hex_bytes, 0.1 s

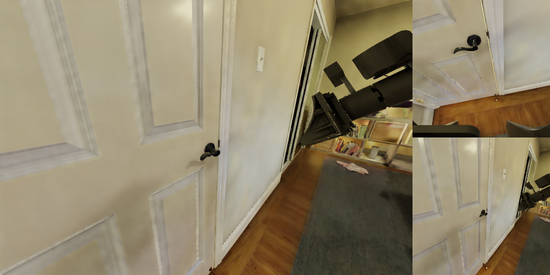R 280 128 353, -60 59 54, 76 21 61, 73. Camera 368, 0 31 95, 100 0 0

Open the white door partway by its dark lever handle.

83379592C82F85B92D022
